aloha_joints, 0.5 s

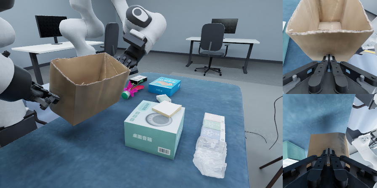R joints 10 -1 -36 -143 38 103 15, 355 -264 179, -16 75 -64, -92 12 38, 1. L joints -24 4 12 -139 -56 114 67, 380 8 168, -31 -70 -65, -93 8 37, 1. Camera 751 -520 373, -40 82 -41, 90 44 1
[-0.417, 0.073, 0.213, -2.434, -0.978, 1.996, 1.168, 0.02, 0.182, -0.020, -0.627, -2.490, 0.660, 1.794, 0.256, 0.01]

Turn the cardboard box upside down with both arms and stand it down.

[-0.412, 0.348, 0.161, -2.236, -1.266, 1.685, 0.939, 0.00, 0.001, 0.501, -0.607, -2.092, 0.803, 1.218, 0.312, 0.00]
